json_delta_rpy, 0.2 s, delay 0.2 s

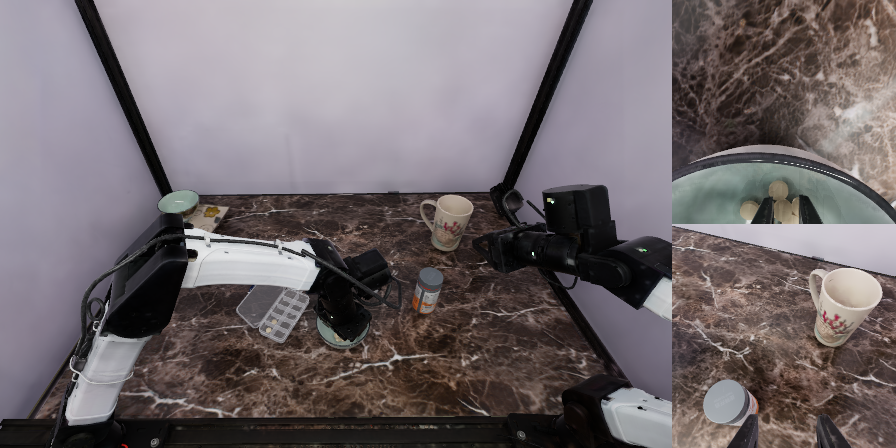R 278 -291 218, 76 31 -57, 37 -93 -1, 37. L 205 -21 33, 17 -14 -97, -68 -73 -1, 17. Camera -176 -1 655, 76 0 -65, 0 -100 -1

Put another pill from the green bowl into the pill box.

{"right": {"grip": 0.39}, "left": {"position": {"x": 0.6, "y": 0.2, "z": -0.4}}}
